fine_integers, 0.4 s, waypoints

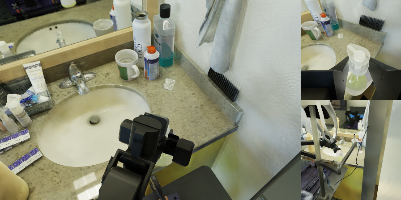R 162 -203 177, 54 -69 -48, -78 -62 0, 29. Camera -125 -12 725, 56 -30 -77, -48 -88 -1
16164,-20258,17744,21448,-10310,12607,2919

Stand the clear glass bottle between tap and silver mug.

28791,-19252,17997,23611,-7189,14008,1756
